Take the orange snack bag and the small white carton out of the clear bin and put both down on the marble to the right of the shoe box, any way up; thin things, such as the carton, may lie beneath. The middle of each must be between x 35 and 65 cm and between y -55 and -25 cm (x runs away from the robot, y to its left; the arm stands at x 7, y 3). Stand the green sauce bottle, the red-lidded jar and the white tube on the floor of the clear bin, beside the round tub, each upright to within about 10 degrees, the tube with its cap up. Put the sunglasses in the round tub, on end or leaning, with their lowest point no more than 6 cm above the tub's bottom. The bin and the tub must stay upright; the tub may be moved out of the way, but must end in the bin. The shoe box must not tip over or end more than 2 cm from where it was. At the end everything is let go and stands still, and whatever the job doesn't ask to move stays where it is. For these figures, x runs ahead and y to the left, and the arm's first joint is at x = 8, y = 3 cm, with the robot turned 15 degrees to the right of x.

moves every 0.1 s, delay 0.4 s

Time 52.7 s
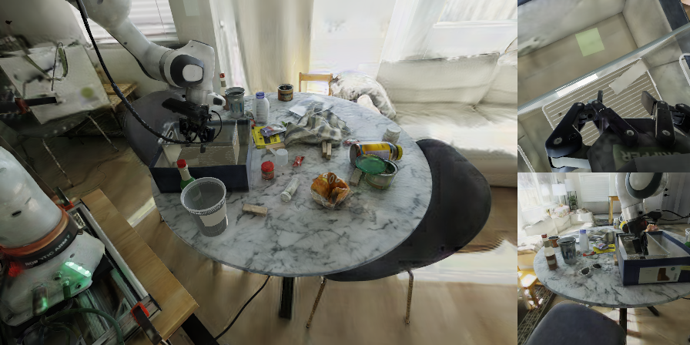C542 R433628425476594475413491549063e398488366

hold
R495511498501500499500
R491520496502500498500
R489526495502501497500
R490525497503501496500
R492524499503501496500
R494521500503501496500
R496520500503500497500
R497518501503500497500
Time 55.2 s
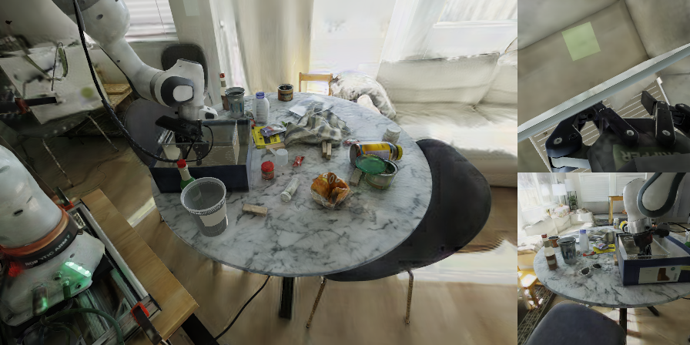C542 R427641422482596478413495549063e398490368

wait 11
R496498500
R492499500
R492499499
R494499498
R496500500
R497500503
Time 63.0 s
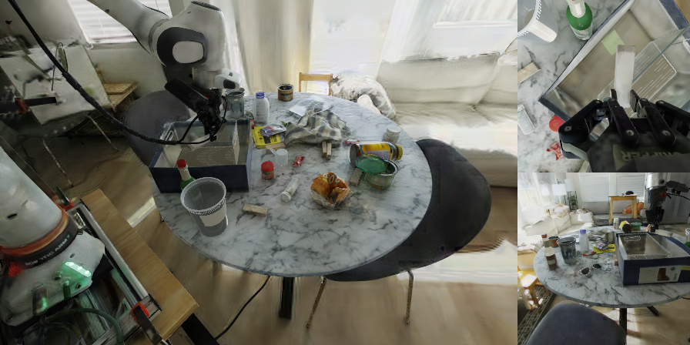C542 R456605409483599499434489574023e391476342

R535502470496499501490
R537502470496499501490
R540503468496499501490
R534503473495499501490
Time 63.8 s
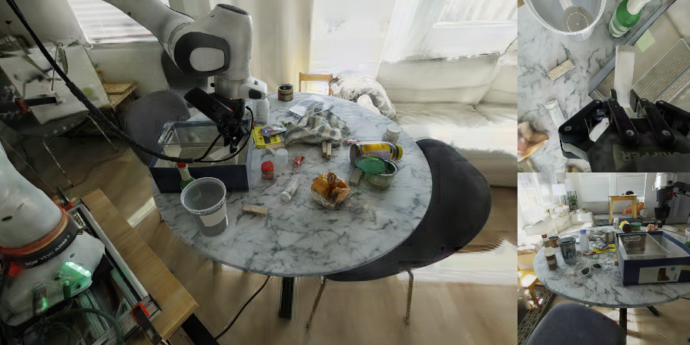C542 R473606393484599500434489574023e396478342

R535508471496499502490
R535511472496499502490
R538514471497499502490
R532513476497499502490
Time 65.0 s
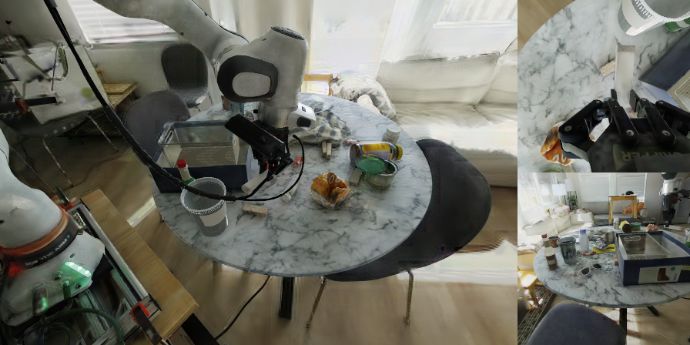C542 R499613370484599497433491574023e411485346

R534518476
R535519475499500503490
R538520473499500503490
R532517477499500503490
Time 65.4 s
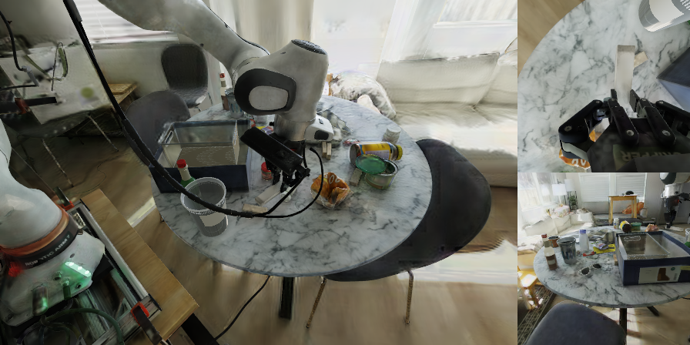C542 R508618362485599497433492574023e418490347

R532518476499500503490
R533519476499500503490
R536521474499500503490
R531518479499500503490
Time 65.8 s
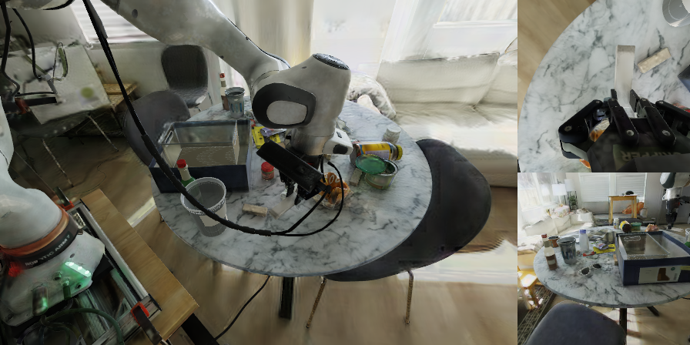C542 R517622355485599497433492574023e425495347

R528523481499500503490
R525526484500500503490
R522527487500500503490
R520526488500500503490
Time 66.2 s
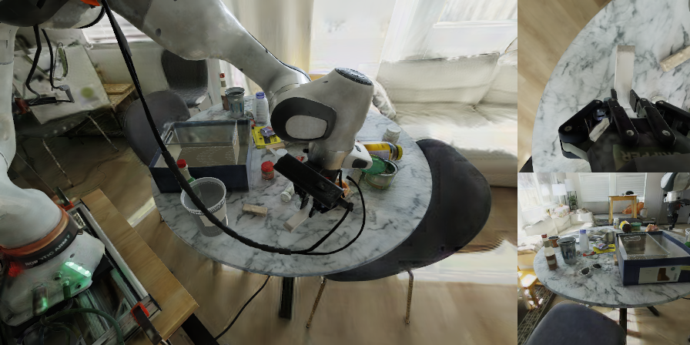C542 R526626347485599496433493574023e431501347

R515520492500500504490
R510518496501500503490
R507516499501500503490
R504516500501500503490
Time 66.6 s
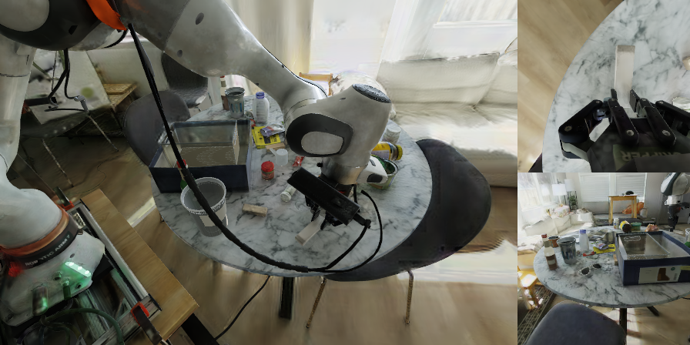C542 R532632342485599495433494574023e437508346

R503516500
R503516500
R504516500
R504516499
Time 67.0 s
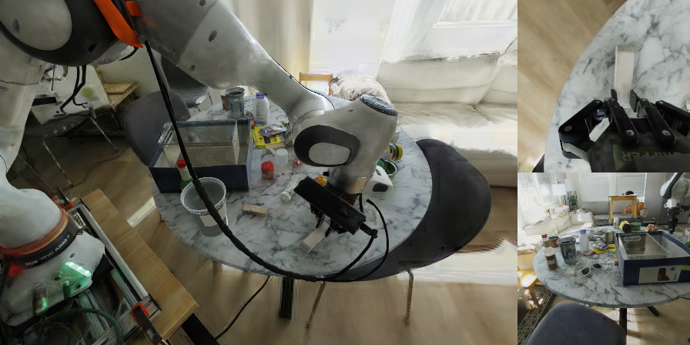C542 R535636340485599495433493574023e440512345

R504514499
R504511499
R505509499
R505507500
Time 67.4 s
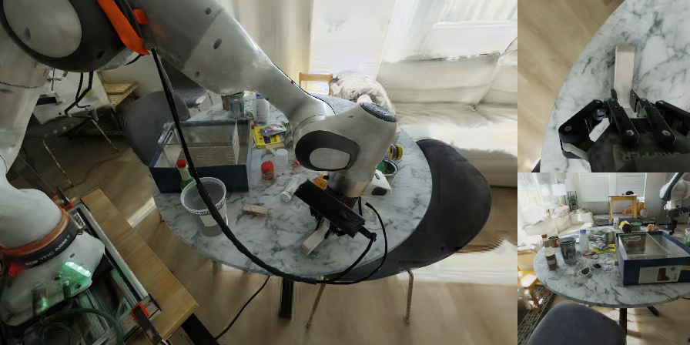C542 R535639340484599495433493574023e441514346

R505507500
R503506499
R502505499
R500502499
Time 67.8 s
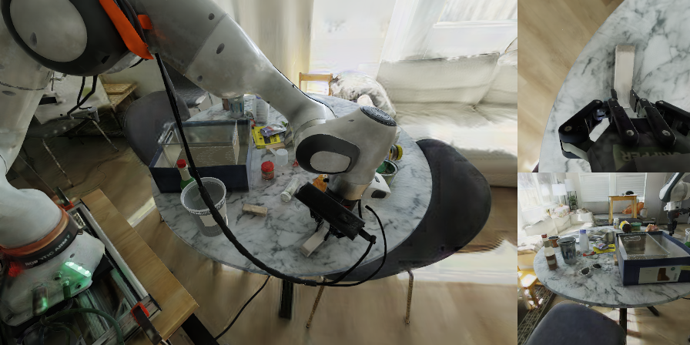C542 R535640340483598495433492574023e442515345

hold
R498500500
R498500500
R498500500
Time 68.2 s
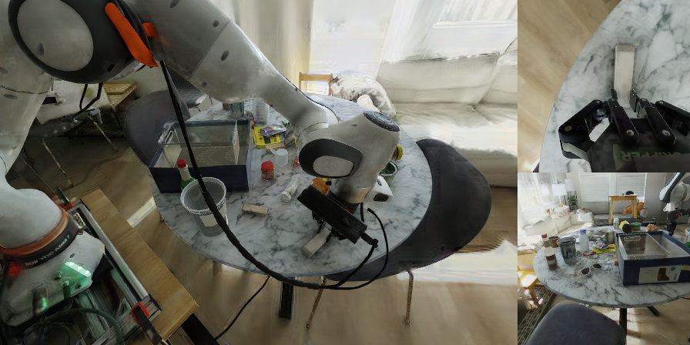C542 R536642340483599496433491574023e443517344

R498500500
R498500500
R498500499
R498500499
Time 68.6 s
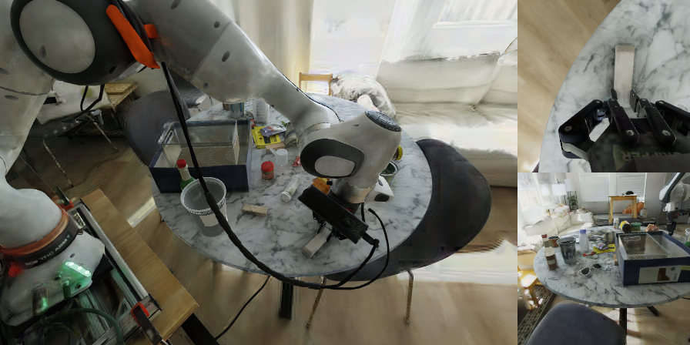C542 R536642340483598496433491574023e443518344

hold
R498500499499500500521
R498500499499501500521
R498500500499501500521
R499499500500501500514
R499499500500501500507
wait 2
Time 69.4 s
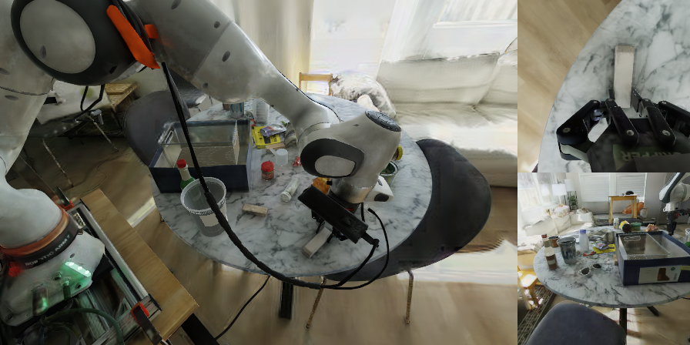C542 R536642340482598496433491574033e443518344

hold
hold
hold
hold
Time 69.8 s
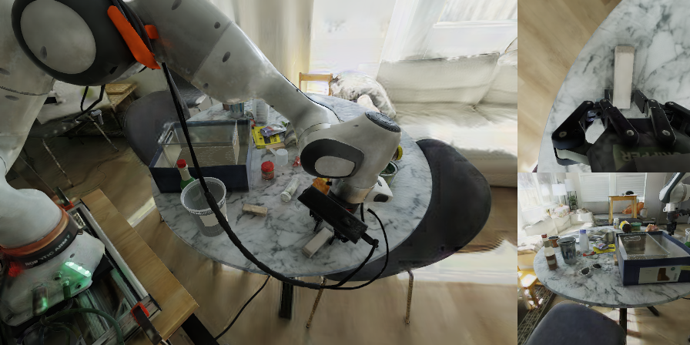C542 R536642340482598496433491574044e444518344

hold
hold
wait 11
R499487503500500499530
R498475505500501499530
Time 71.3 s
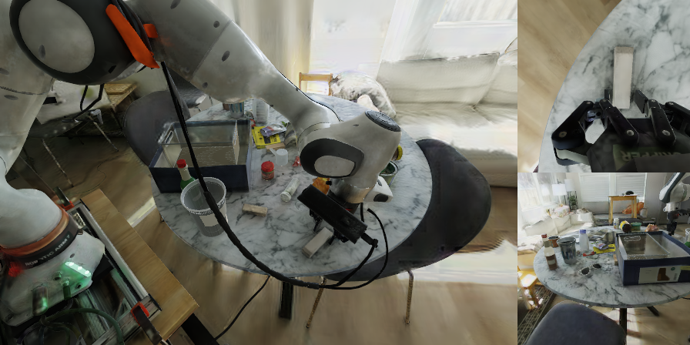C542 R536642340482598496434491574044e443517344

R491469516499504498527
R484468526499506498519
R481475526499506498511
R477483530498507498500
R476488531498508497500
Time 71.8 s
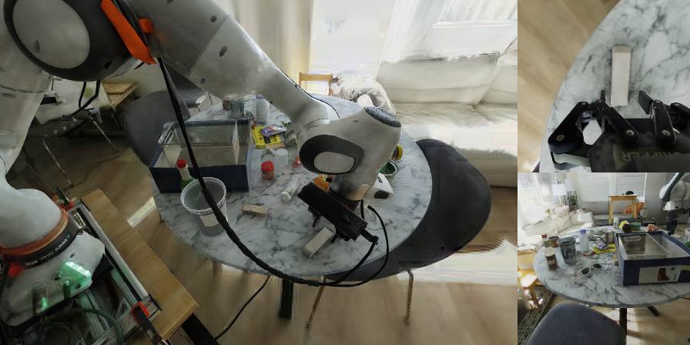C542 R536639341483599497434491575059e442515345

R476492533498509496500
R483495524498507496500
R484494525499507495500
R484492527499508494500
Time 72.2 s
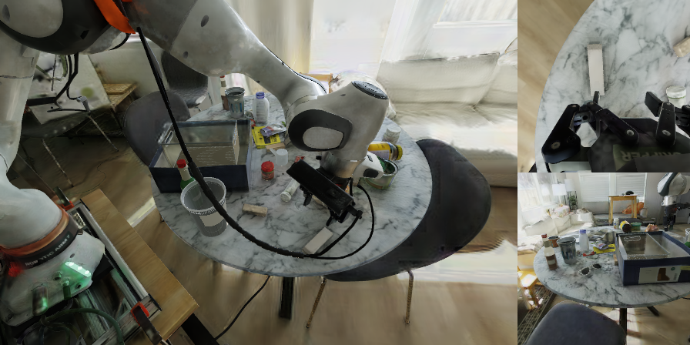C542 R531631351484599497439492579074e436508348

R482491532499509494500
R486492525499507495500
R485491527499508495500
R485491528499509494500
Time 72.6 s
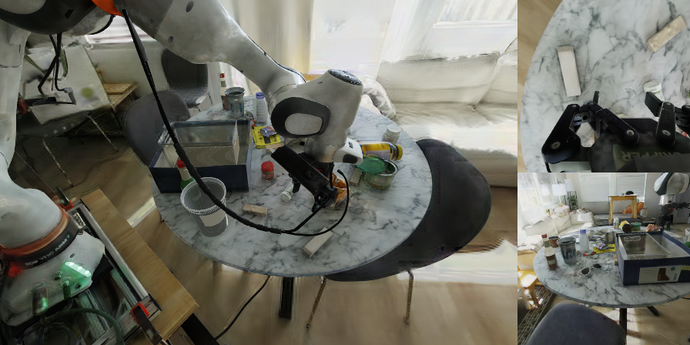C542 R524630361486599498445494583074e431503351

R483490532499510494500
R487492525500507495500
R487491526500507495500
R487491527500508494500
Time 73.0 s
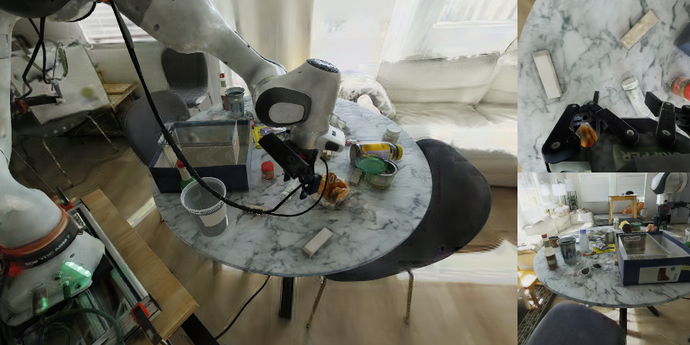C542 R518627371488599498452496588074e426499354

R485490532499509494500
R489492525499507495500
R488491526499507495500
R490491524500507494500
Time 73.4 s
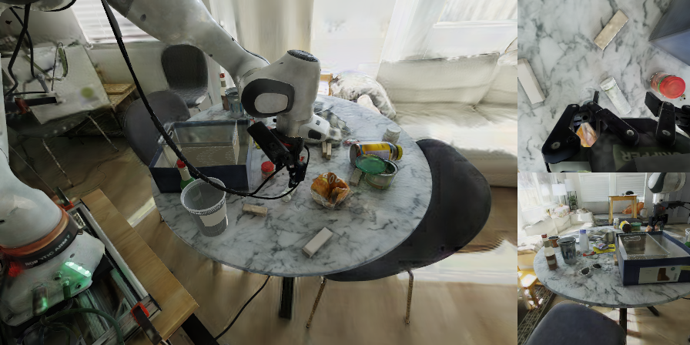C542 R512625380491600499459497591074e420495356

R492492523500507494500
R493492521500506495500
R496493516499505495500
R498494512499505496500
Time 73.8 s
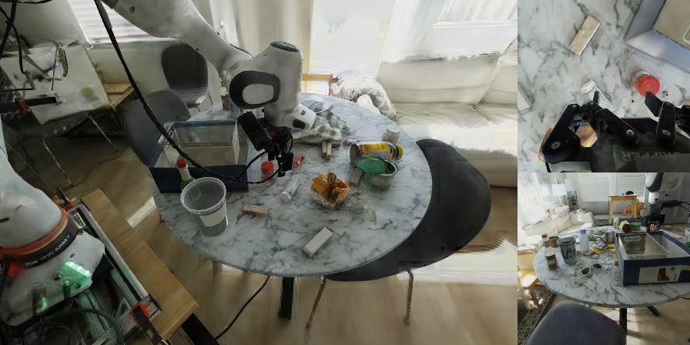C542 R506623390493600500466498594074e416493358

R501494510499504496500
R502495508500503496500
R503495507500502496500
R503496507500502496500
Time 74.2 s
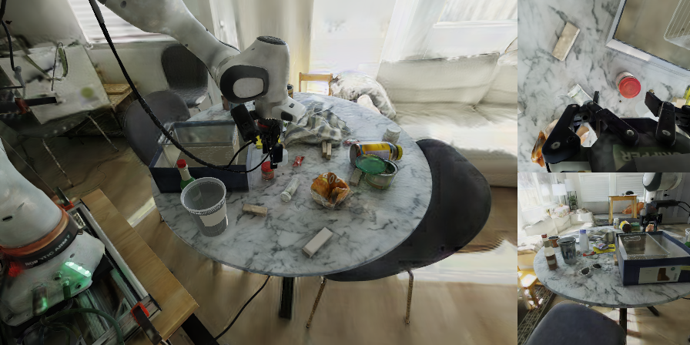C542 R501622397496600500472499596074e412491359

R503496507500502496500
R503496508499502496500
R505496505499502496500
R506496503499501497500
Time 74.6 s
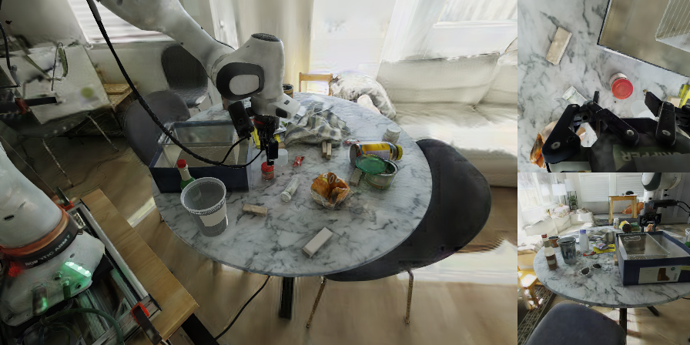C542 R499621400497600500475499597074e411490359

R508497501500500497500
R509497499500500497500
R509497499500500497500
R508497499500500497500
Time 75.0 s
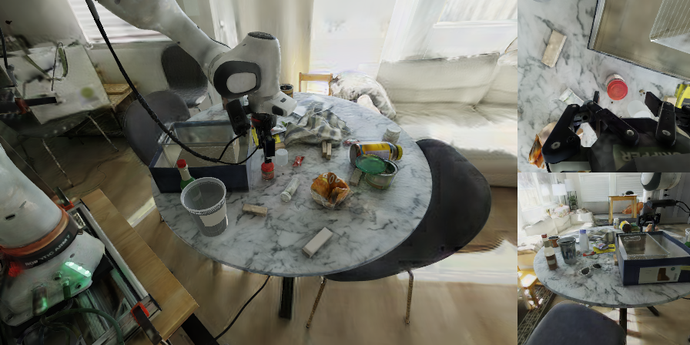C542 R498621402497600500477499597074e410490359

R507498500
R504499500
R502499501
hold
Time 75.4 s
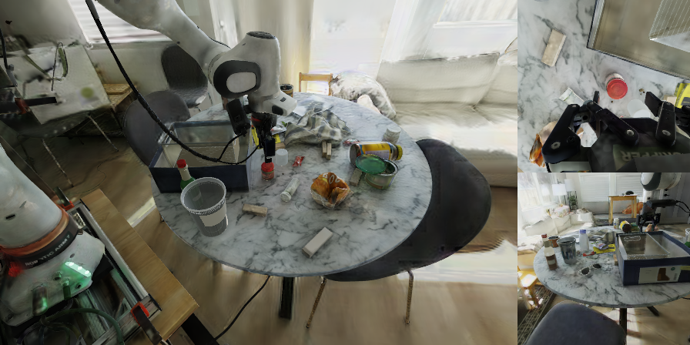C542 R498620402498600500477500597074e410490359

hold
hold
R501513500
R502523500
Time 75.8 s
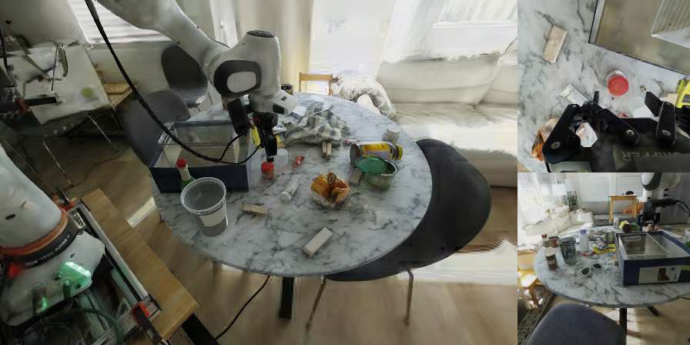C542 R500620402500600500477500597074e410490359

R502530500
R502530502
R503529504
R503526505
R503523505
R504520505
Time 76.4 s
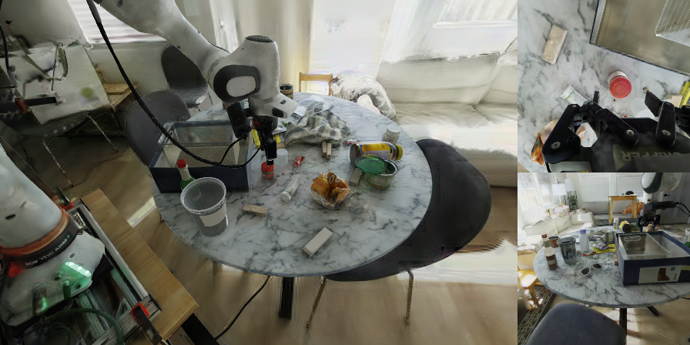C542 R500623401501600499477501597074e410491360

R504518505
R504517504
R505517504
R505518504
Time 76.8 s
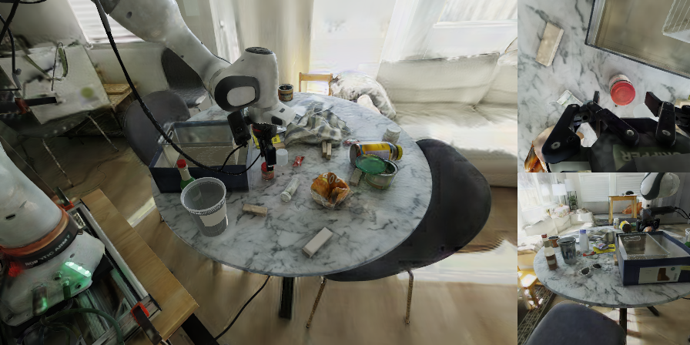C542 R499629401501600498477502597074e412493363

R505515505
R505512505
R505510505
R505508505
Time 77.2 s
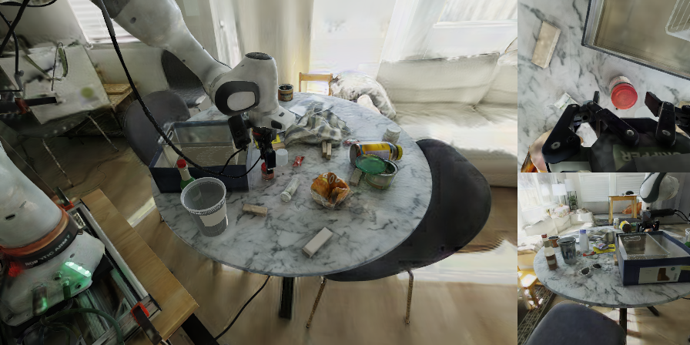C542 R499632401501600498478502597074e413495364

R505508505502499501500
R505507504
R504506503
R503503503
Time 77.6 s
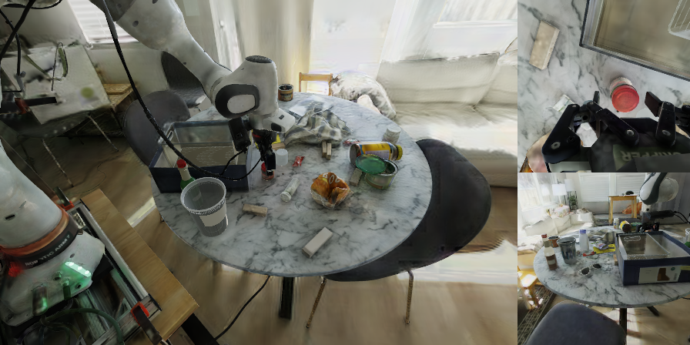C542 R499634401501600498478502598074e414495364

R501501502
hold
hold
R499498499
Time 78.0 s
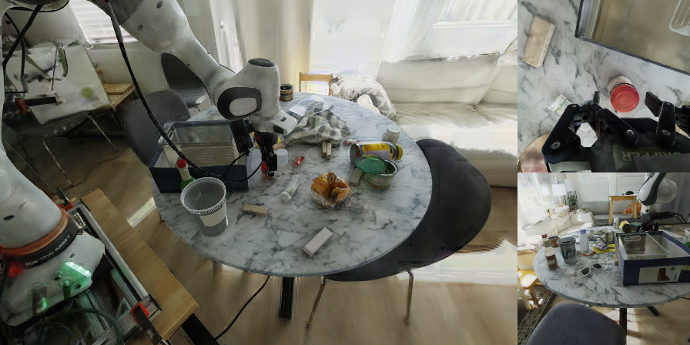C542 R500635402501600499477501597074e415497365

R499498499
R499498499
R499499499
R498499499
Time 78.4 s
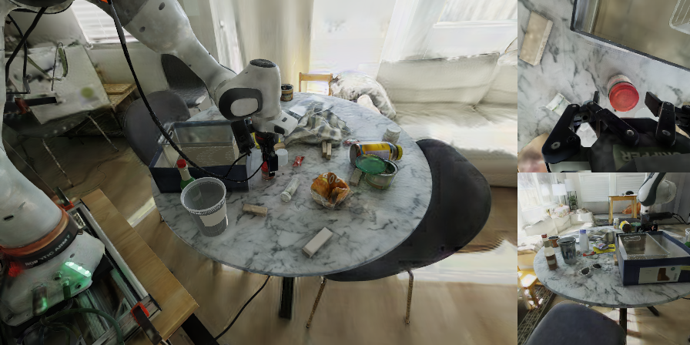C542 R501636403501600500477501597074e416497365

R498499499
R499499499
R499499499500500501460
R498499499500500501460
R498499499500500501460
R498499499500500501460
R498499499500500501460
R498499499500500501460
R498499499500500501460
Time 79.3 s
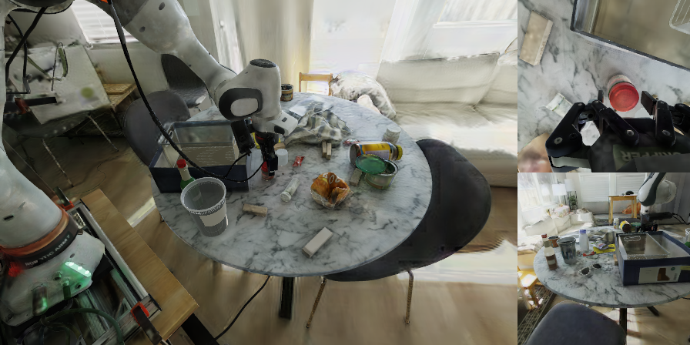C542 R501636403501600500477501597058e416497365

R498499499500500500460
hold
hold
hold
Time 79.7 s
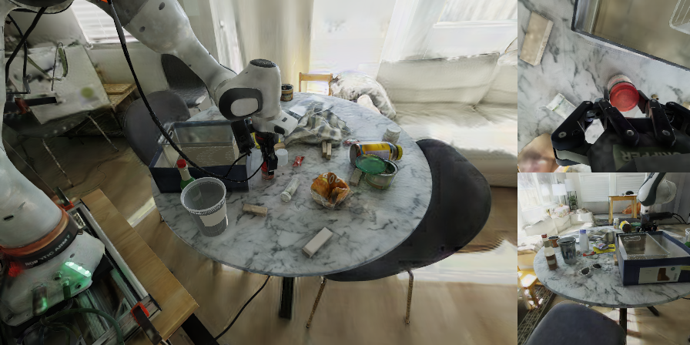C542 R501636403501600500477501597046e416497365

hold
R498485500
R498471500
R496449502500497500490
R494433502500495500490
R489424504499492499490
R485421505499491499490
R478435508498487499490
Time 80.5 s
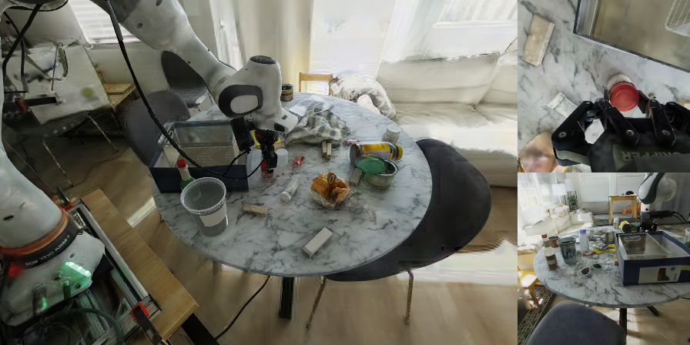C542 R500632403500600500477499597046e414495364

R474449510498484498490
R469470514498480498490
R466484517498476498490
R464493520498474498490
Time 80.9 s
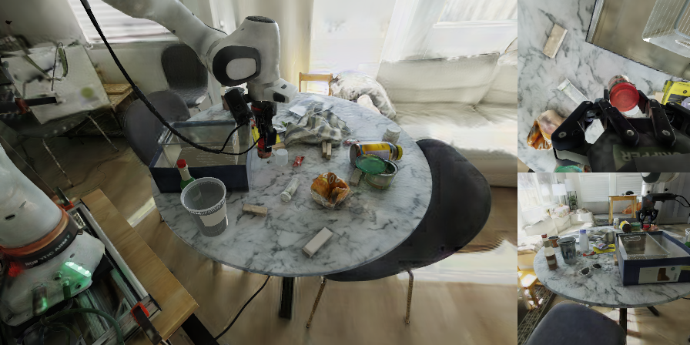C542 R498610406499600502470498595046e407487356

R464495521498473498490
R465496522498473498490
R466496522499472497490
R466496522499472497490
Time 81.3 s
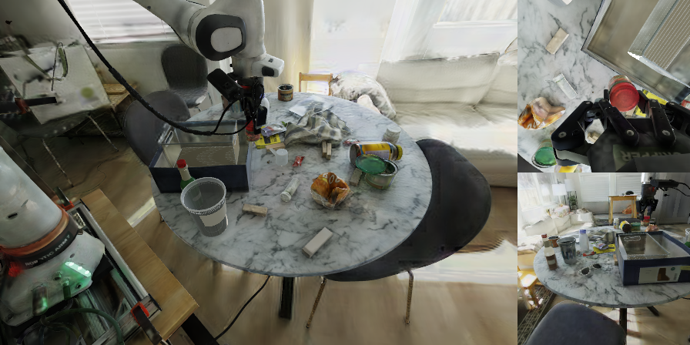C542 R488599411499600502451498587046e399481350

R467497522499472497490
R468498522500472497490
R468499523500473497490
R469500523500473496490
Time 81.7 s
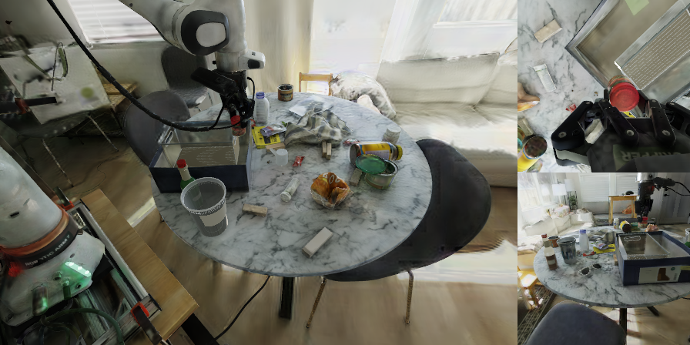C542 R476598418498600501429498570046e395479349

R469500524500473496490
R470500525500472496490
R470500526501472496490
R475505523501475496490
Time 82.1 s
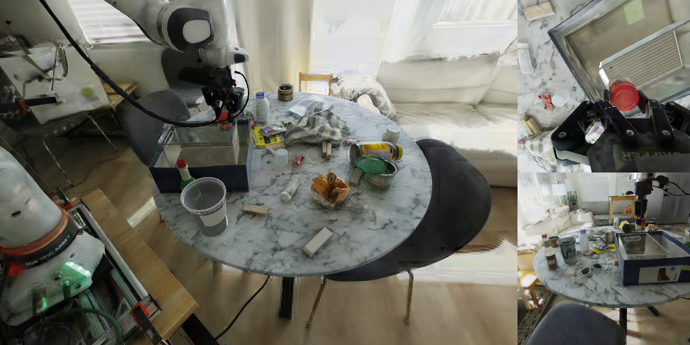C542 R465598425497600501412497547046e392478348

R479509521501478496490
R488523515501485496490
R496536512501490496490
R503538509501494496490
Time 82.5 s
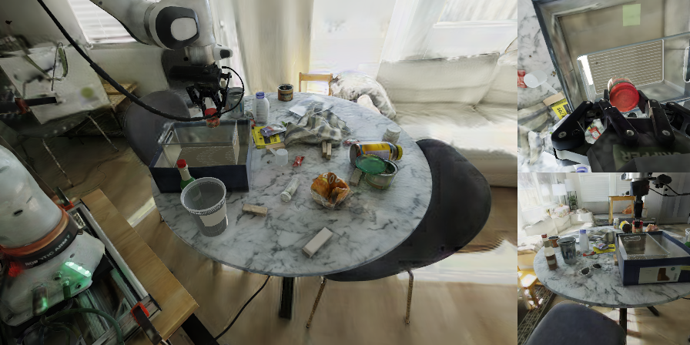C542 R453598432497600500402497521046e390478348

R507545508501497496490
R508549509501498496490
R508545510501499497490
R507545510501499497490
